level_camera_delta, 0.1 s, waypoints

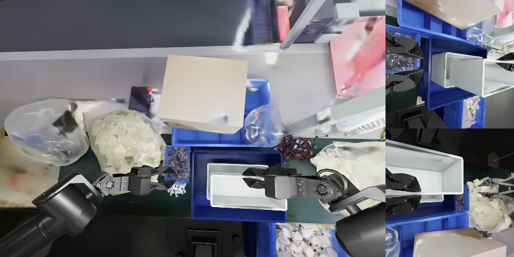R 142 602 -61, -53 85 1, 3 1 100, 5. L -120 659 -71, 67 74 -2, -2 -1 -100, 24. Camera 920, -7 98 18, 100 7 0

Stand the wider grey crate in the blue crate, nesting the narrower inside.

R500500500500501500495 L500501500500500500501
